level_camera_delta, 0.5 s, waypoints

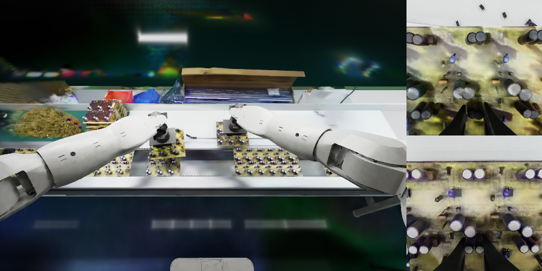R 143 810 528, 0 97 24, 100 0 0, 18. L -158 751 436, -2 98 22, 99 0 11, 18. Base. Head 0 58. Camera 861, 0 84 54, 100 0 0

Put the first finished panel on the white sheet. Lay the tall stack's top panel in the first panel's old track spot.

R556499550501501499482 L591529460500511500482 B500500500
